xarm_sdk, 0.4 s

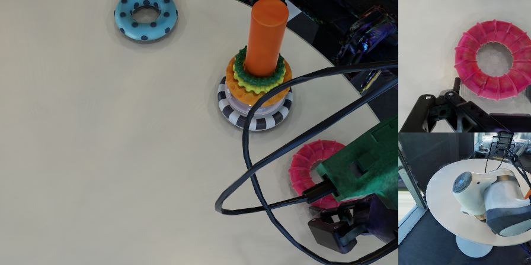R 442 246 19, -12 -48 -87, -98 18 4, 79. Camera 703 267 575, -30 -33 -89, -75 66 0
arm.set_servo_cartesian([441.9, 245.8, 18.6, 177.6, -29.3, -98.9])
arm.set_gripper_position(765)

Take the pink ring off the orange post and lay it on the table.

arm.set_servo_cartesian([446.8, 247.6, 9.0, 179.7, -29.3, -98.9])
arm.set_gripper_position(376)
